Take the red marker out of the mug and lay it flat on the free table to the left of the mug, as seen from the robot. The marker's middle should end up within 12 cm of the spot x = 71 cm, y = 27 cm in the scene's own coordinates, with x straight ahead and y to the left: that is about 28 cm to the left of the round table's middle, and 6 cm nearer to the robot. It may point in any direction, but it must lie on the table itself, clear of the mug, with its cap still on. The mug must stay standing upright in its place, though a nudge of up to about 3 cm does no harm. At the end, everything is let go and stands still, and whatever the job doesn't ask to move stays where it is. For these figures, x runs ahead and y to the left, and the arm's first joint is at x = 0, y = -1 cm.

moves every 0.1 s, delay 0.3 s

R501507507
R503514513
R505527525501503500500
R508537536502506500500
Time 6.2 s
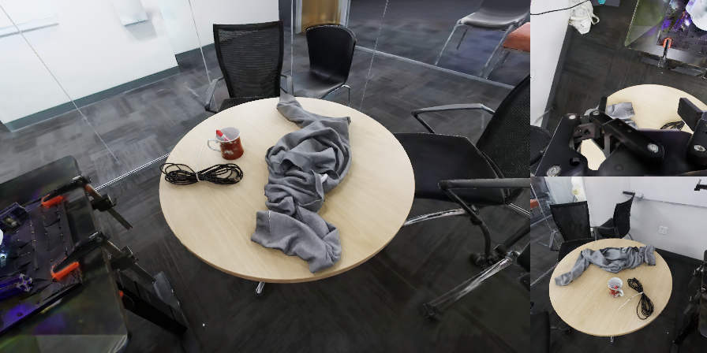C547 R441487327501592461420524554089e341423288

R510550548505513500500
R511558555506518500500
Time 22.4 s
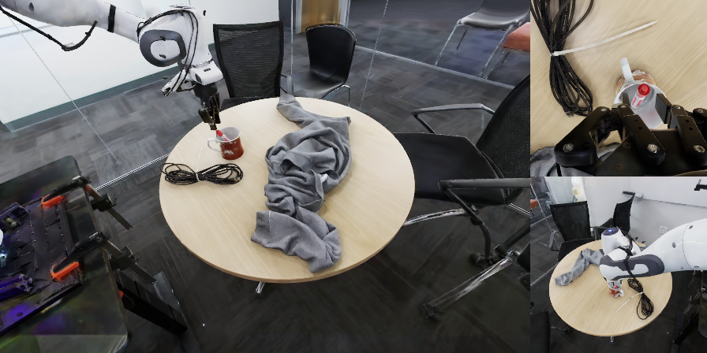C547 R443617430499600496516504599040e353494379

R504512507504501499500
R504513506503501499500
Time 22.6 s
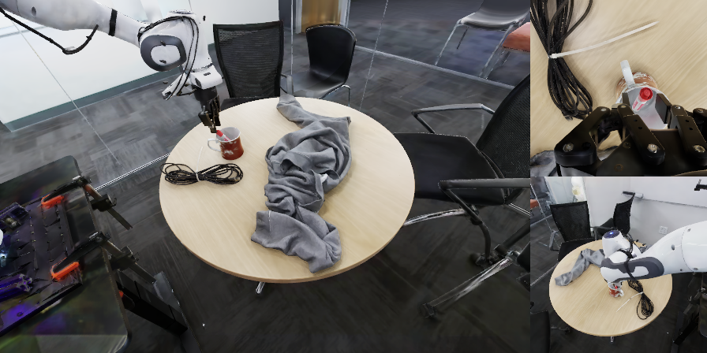C547 R442619431499600496517504599040e353495379

R504514506503501499500
R504512506503501499500
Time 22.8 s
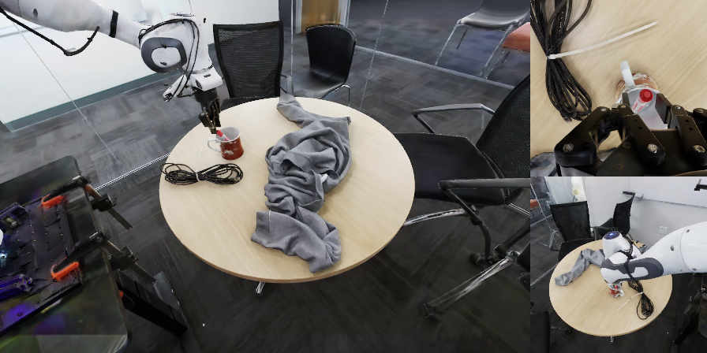C547 R442620431500600497517503599040e354495379

R504510507504501499500
R503507507504501499500
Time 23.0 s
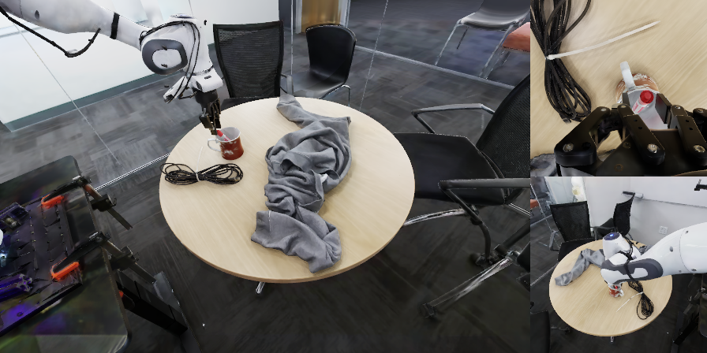C547 R442621431499600496517504599040e354496379

R503505507504501499500
R503504507504501499500
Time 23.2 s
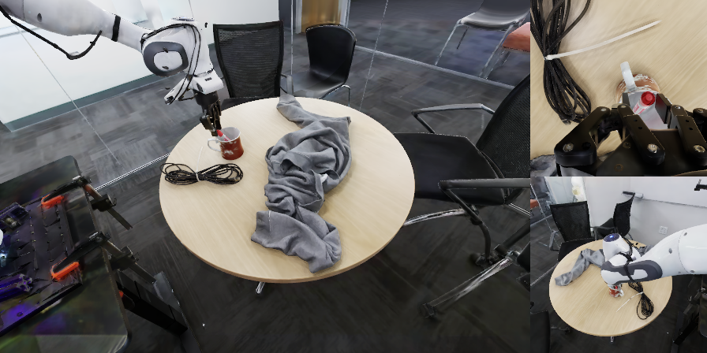C547 R442622430500600496517504599040e354497379

R503503507504501499500
R502503505503501500500
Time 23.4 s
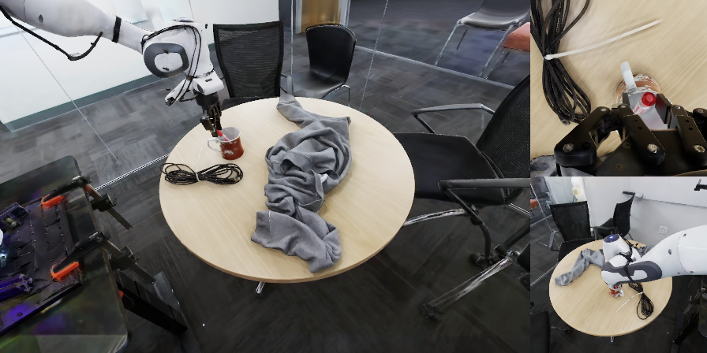C547 R442623430500600496517504599040e354497379

R501501503
R500500502
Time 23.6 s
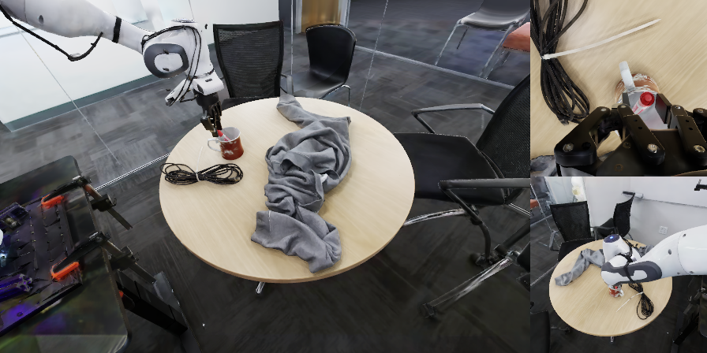C547 R443623431501600497517503599040e355497379

R499498502
R498498501
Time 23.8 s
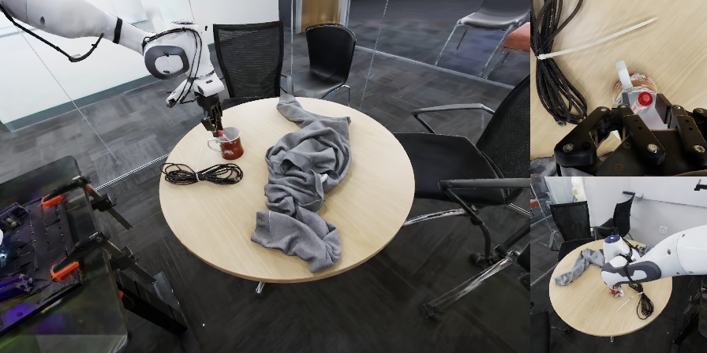C547 R443624432501600498518501598040e355498379

R498498500
R498498500
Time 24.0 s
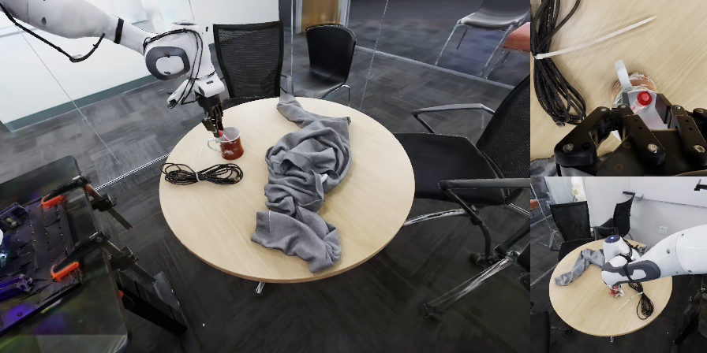C547 R444624432501600499518501598040e356498379

R498498499
R498498499
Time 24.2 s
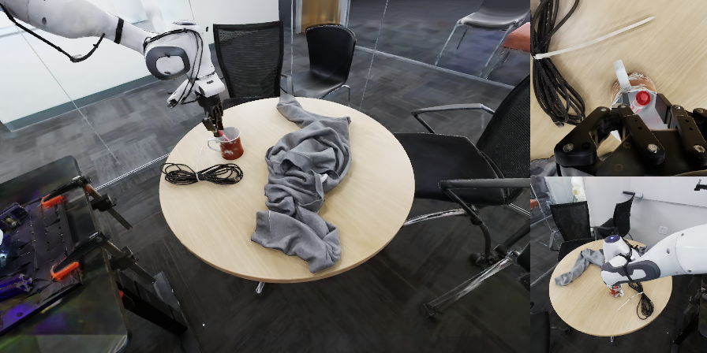C547 R443624432501600499518501598040e356498379

R499499499
R499499498
R499500498
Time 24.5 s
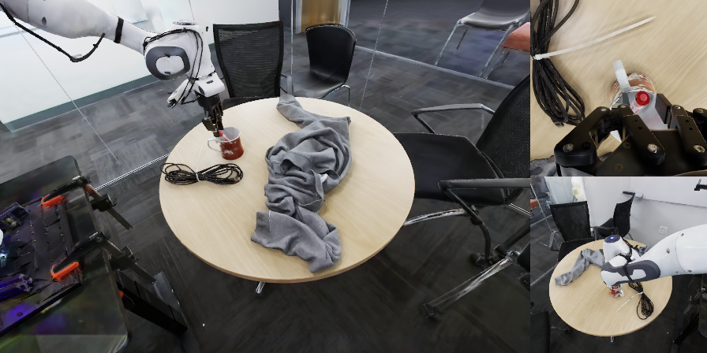C547 R443624433500600499518501598040e356498379

R499500497
R499500497
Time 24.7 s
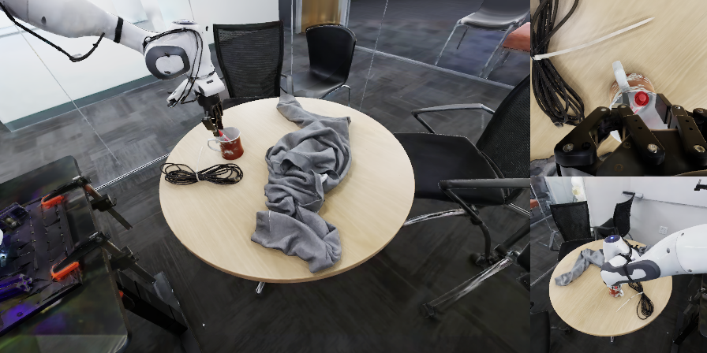C547 R443624433500600499518501598040e356497379

R499499498
hold
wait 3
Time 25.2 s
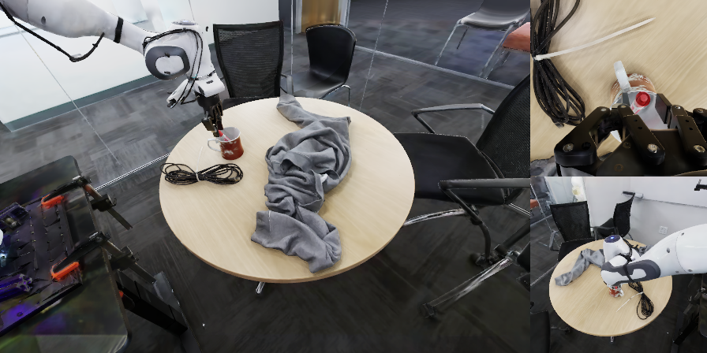C547 R443624432500600499518501598040e356497379

hold
hold
